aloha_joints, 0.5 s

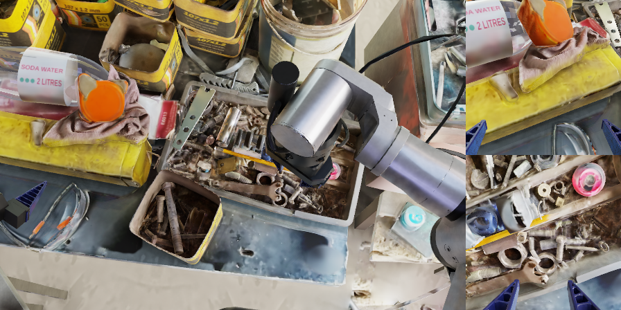R joints -100 -41 69 -80 -96 93 4, 413 -64 102, 5 -3 -100, -52 -86 0, 44. L joints 45 67 58 -123 109 51 118, 344 406 174, 75 -33 -58, -41 -91 -1, 103. Camera 130 13 949, 34 4 -94, 12 -99 0
[0.779, 1.164, 1.013, -2.151, 1.903, 0.887, 2.060, 1.00, -1.749, -0.722, 1.201, -1.391, -1.669, 1.630, 0.065, 0.43]

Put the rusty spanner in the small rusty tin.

[0.779, 1.164, 1.013, -2.151, 1.903, 0.887, 2.060, 1.00, -1.802, -0.708, 1.251, -1.356, -1.750, 1.603, 0.086, 0.43]
